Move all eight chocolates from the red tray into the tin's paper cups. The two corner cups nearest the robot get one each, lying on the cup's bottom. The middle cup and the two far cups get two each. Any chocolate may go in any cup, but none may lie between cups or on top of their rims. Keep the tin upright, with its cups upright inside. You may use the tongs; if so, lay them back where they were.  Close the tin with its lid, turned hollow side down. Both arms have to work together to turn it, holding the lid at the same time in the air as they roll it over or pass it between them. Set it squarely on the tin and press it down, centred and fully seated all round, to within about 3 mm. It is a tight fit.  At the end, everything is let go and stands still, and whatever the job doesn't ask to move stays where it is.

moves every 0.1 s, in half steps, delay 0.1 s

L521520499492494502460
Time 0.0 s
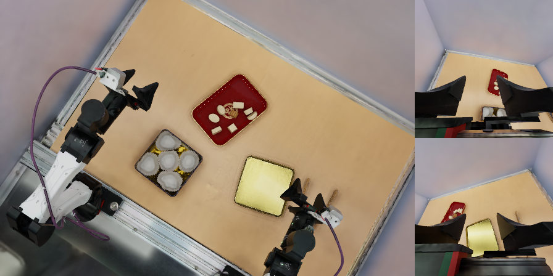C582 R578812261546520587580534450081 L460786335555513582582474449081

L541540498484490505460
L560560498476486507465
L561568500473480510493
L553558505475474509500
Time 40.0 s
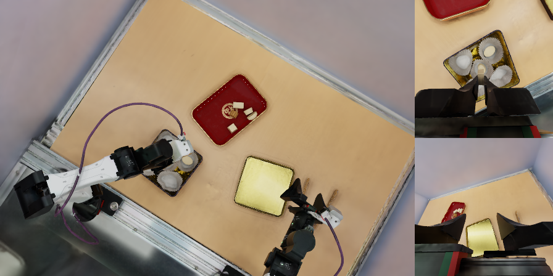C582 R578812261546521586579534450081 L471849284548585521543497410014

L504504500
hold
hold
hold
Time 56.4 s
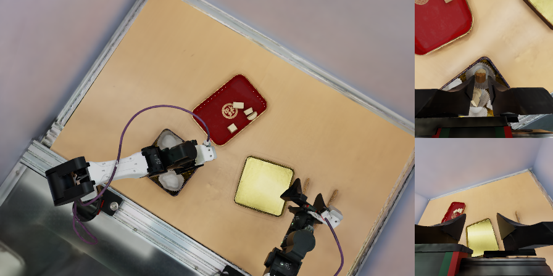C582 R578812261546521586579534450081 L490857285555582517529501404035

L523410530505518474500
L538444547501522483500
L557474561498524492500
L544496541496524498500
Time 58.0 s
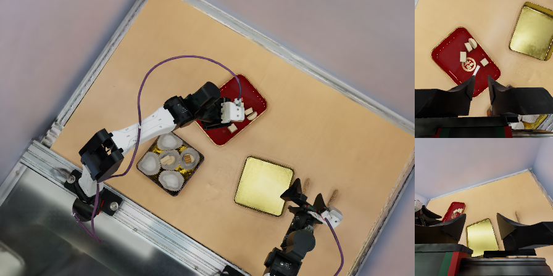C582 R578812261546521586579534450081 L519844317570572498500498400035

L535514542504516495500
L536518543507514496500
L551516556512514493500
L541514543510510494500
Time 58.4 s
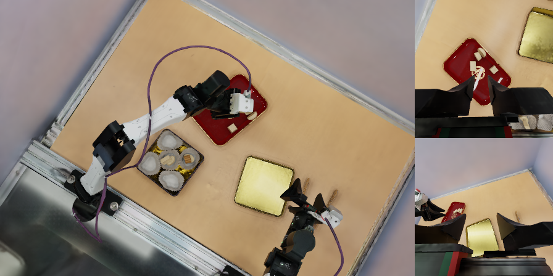C582 R578812261546521586579534450081 L526845325571570497494502400035

L524540527503510501500
L513558518498508504500
L512558516496506505500
L502566508493504507500
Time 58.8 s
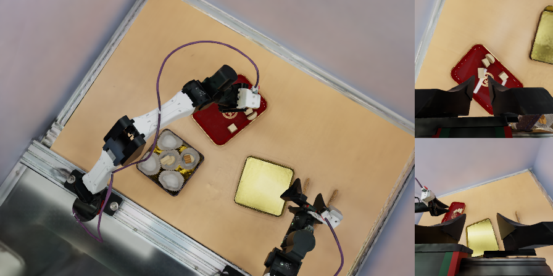C582 R578812261546521586579534450081 L532850331571570498491506401035

L498558501491504505500
L498546501493502504500
L501536502494502501500
L502530503496502500500
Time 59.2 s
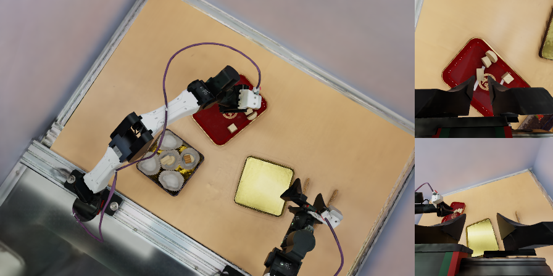C582 R578812261546521586579534450081 L531859331568573495490503401035

L500526504496500500500
L500522504
L501520506497498499500
L502520508
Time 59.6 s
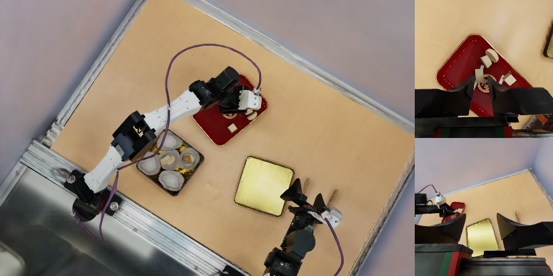C582 R578812261546521586579534450081 L531863331566574494490501400035

L501522509500496500500
L502520511
L501514509
L501512509
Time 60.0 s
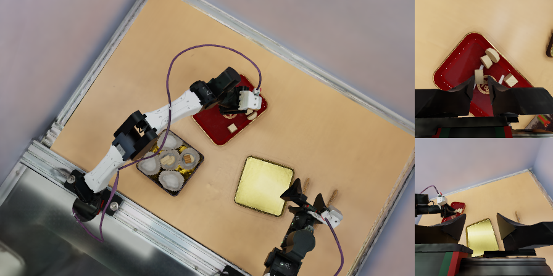C582 R578812261546521586579534450081 L531864331566575494490501400035

L501510509
L500510507
L500510507
L499510506
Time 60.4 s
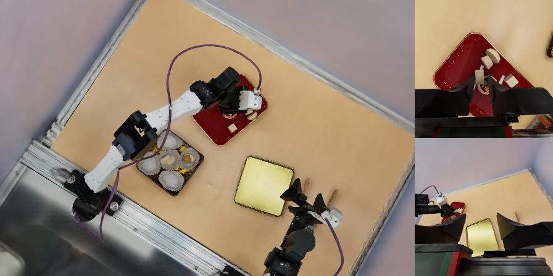C582 R578812261546521586579534450081 L532864331567574494490501400035

L496508505
L495506503
L496506500
L494508499
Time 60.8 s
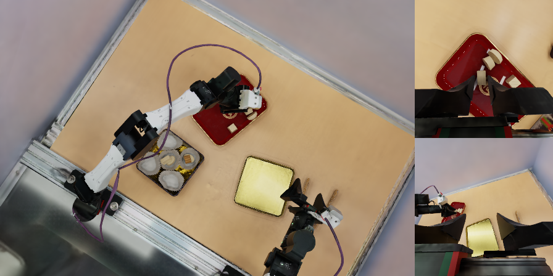C582 R578812261546521586579534450081 L532865332567574496491502400035

L495508496
L497508495
L497506495
L497506495
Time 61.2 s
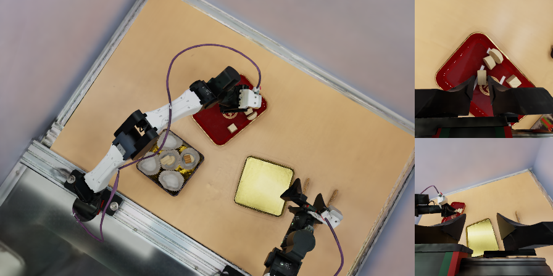C582 R578812261546521586579534450081 L532865332567574496492502400035

L498504497
hold
hold
hold
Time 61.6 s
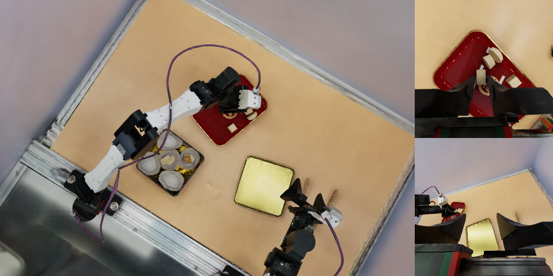C582 R578812261546521586579534450081 L531866332567574495492501400035

hold
L502498499500502500474
L502498499500502500474
L502498499500502500481
L502498499500502500489
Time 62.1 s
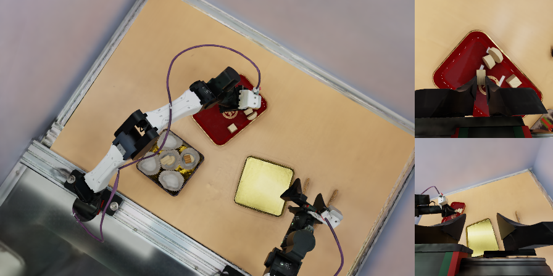C582 R578812261546521586579534450081 L531866332567574495492501400020

L502498499500500500489
L502498499498500501489
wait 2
L500476500502500496490
L500456500505500492490
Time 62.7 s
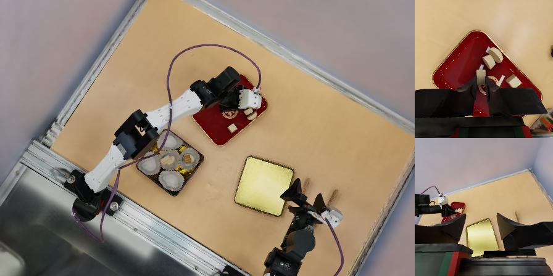C582 R578812261546521586579534450081 L531866332566575495492501400020

L499424498504492491490
L496394498504484488490
L487370494502468487490
L478354495503456486490
L458374486502446487490
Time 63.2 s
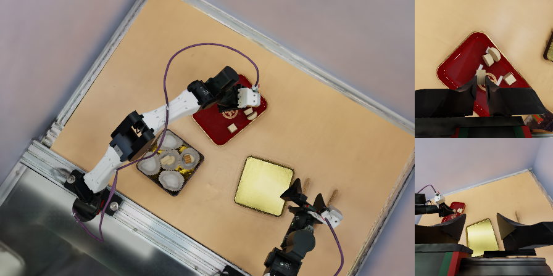C582 R578812261546521586579534450081 L529859332567574499499499400020

L447400474502442487490
L434434465499442487490
L432450467501442486490
L452454483504454483490
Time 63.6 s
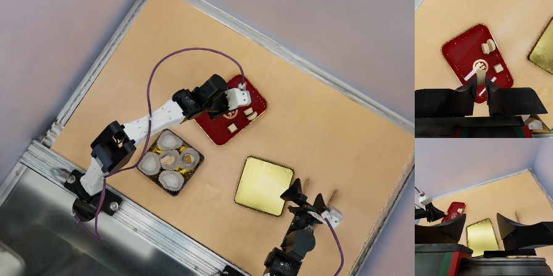C582 R578812261546521586579534450081 L519851326565575513523496403020

L454450486506454482490
L454448486507454481490
L456456482507460484490
L450454479507458484490
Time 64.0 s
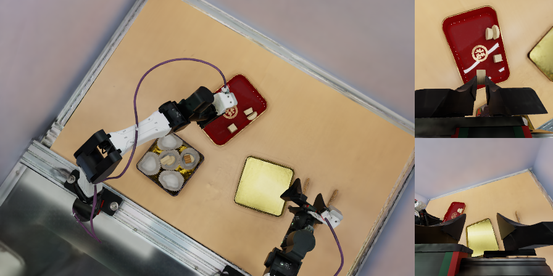C582 R578812261546521586579534450081 L508850321561576524542494410020

L447454479507454481490
L449462482507458484490
L444464478505456485490
L444462481507454484490
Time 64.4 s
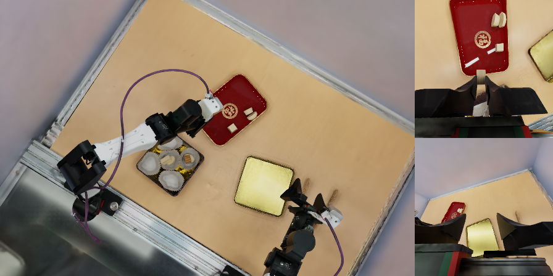C582 R578812261546521586579534450081 L499849315557575533557493418020

L446470481505458485490
L439472477503456486490
L436472476503452486490
L440480478503458489490
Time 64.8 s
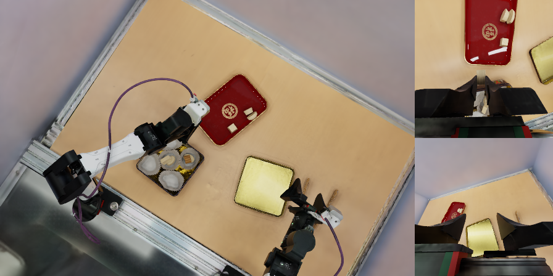C582 R578812261546521586579534450081 L490847311552574543570491430020

L436486476504456491490
L438490480502458492490
L434498477501458494490
L448496485501466494490
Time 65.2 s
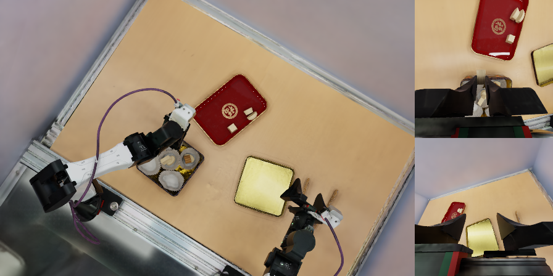C582 R578812261546521586579534450081 L481846305545573551582488444020

L457502491504470495490
L461508494504472495490
L461512491503474498490
L466506495504478495490
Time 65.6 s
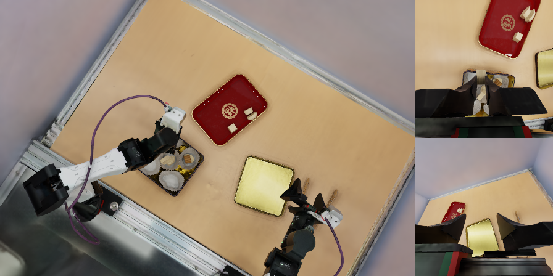C582 R578812261546521586579534450081 L477848303540574554587487453020

L473500498504480495490
L473502498504480495490
L475504497505482497490
L474504495505482497490
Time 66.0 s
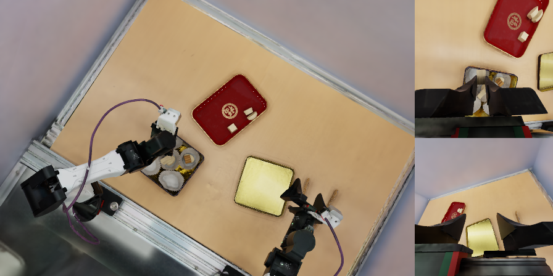C582 R578812261546521586579534450081 L474849302537574556590486459020

L475502497505484497490
L479498501508488498490
L483496503508490498490
L486496504508492498490
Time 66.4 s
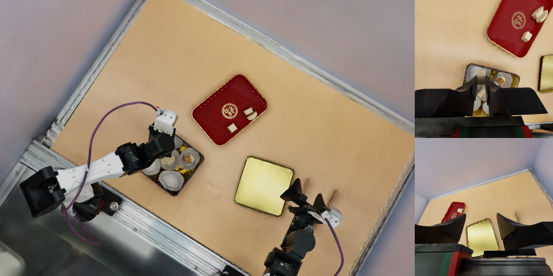C582 R578812261546521586579534450081 L472850301535574557592485463020

L488494503508494498490
L488494503508494498490
L489494505508494498490
L491492505508494498490
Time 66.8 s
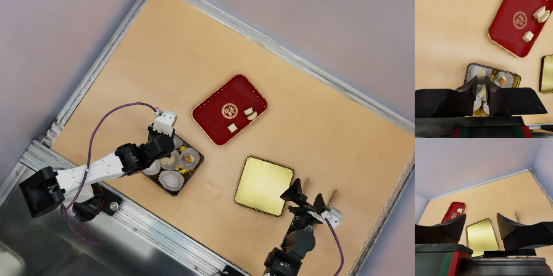C582 R578812261546521586579534450081 L472850301534574558592486464020

L497494507505496497490
L500496504
L504498502
L504498502
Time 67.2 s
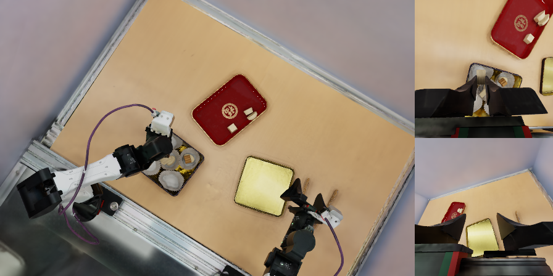C582 R578812261546521586579534450081 L470850302533572561593486466020

L503498501
hold
hold
hold
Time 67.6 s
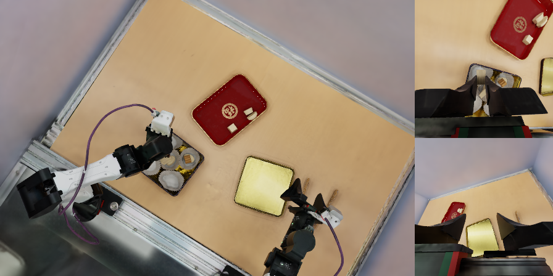C582 R578812261546521586579534450081 L471849302534572561593486466020

L499520498495500508490
L499538498492500514490
L499554498489500521490
L499558498488500522490
L503546501492500517490
L508522502495500510490
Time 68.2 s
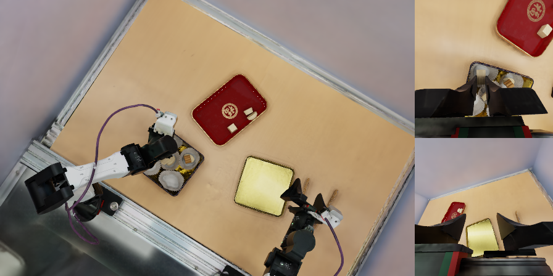C582 R578812261546521586579534450081 L469858301526578557594493466020

L512514504497500507490
L516510507496500505490
L516512507496500505490
L513514506497500507490
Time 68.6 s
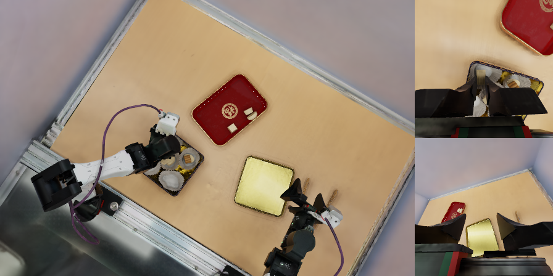C582 R578812261546521586579534450081 L469861301522580556594497466020

L513514506497500507490
L513512506497500507490
L514506508
L513500506
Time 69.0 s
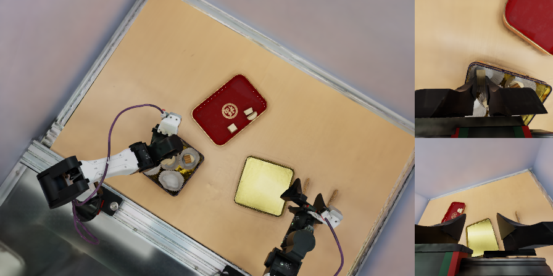C582 R578812261546521586579534450081 L469864301519582554594500466020

L513496506
L513496506
L513496506
L513496506
L510496505
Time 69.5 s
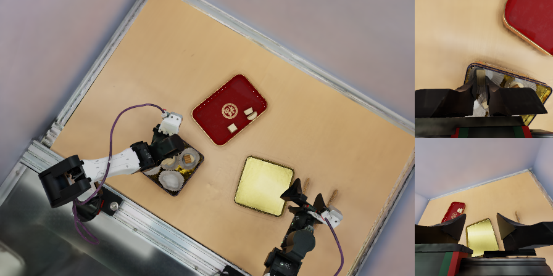C582 R578812261546521586579534450081 L470864301519582554594500466020

hold
hold
L496502498
L496502498
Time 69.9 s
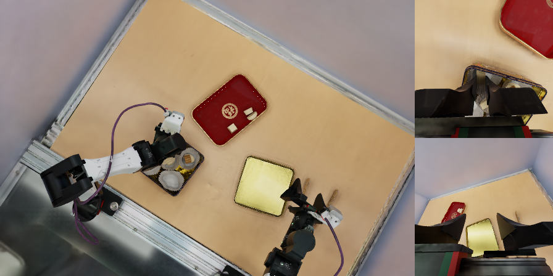C582 R578812261546521586579534450081 L471864302520582554594500466020

L496502498
L496502498
hold
hold
hold
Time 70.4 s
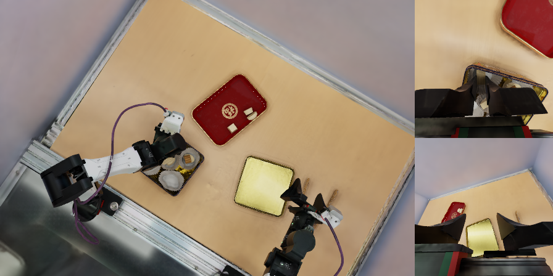C582 R578812261546521586579534450081 L471864301519582554594500466020

R490508518495492496466 L499500498500500500514
R482516535491482494466 L500500500500500500507
R467528558485470488475 L500500500500500500505
R456524577485460483500
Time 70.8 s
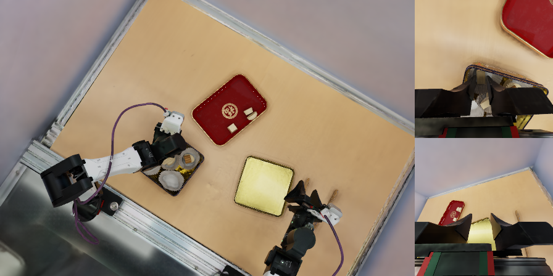C582 R578815262544524587581532450048 L471864301519582554594500466028

R461502566494464483500
R459492570497462480500 L500482500503500493500
R458494573496460479500 L500464500506500487500
R463490565497464480500 L500462500506500487500
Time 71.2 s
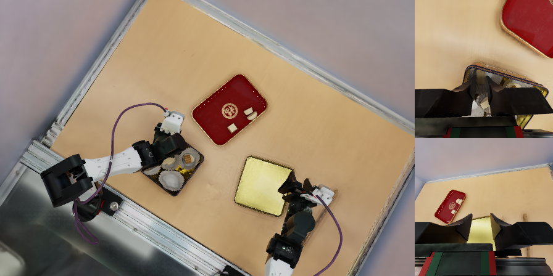C582 R572822272529531591590524463048 L471863301520582554594500466027

R459500570495460480500 L500438500510500478500
R457504571493460481500 L493428497512500474500
R462498564496464482500 L490444495510500478500
R457504564494464483500 L482438502506502487500
